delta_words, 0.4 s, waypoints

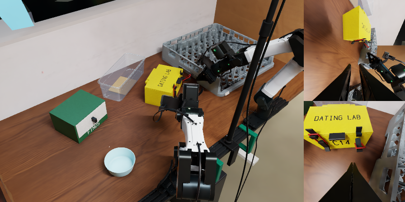R 232 768 1050, -64 71 31, 42 -1 91, 0. L 126 725 816, -2 52 85, 19 -84 52, 17. Camera 881, 0 66 75, 100 0 0

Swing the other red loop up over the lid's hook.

R left 4 down 3 away 28 ccw 5 L right 0 tipaway 0 open 1
